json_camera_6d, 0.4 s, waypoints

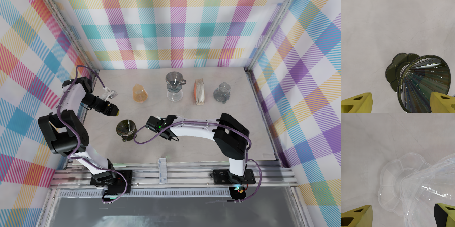R 5 84 852, 10 1 99, 49 -87 -4, 53. L -301 -5 821, 47 39 79, 81 17 -56, 50. Camera 854, -1 -50 -87
{"right": {"position": [0.005, 0.084, 0.852], "rotation": [-0.864, -0.495, 0.095, 0.493, -0.869, -0.038], "gripper": 0.053}, "left": {"position": [-0.301, -0.005, 0.821], "rotation": [0.360, -0.903, 0.236, 0.807, 0.175, -0.564], "gripper": 0.050}}

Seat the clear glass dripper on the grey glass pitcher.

{"right": {"position": [0.005, 0.084, 0.851], "rotation": [-0.862, -0.497, 0.097, 0.495, -0.868, -0.039], "gripper": 0.000}, "left": {"position": [-0.307, 0.031, 0.831], "rotation": [0.473, -0.835, 0.281, 0.722, 0.185, -0.667], "gripper": 0.050}}
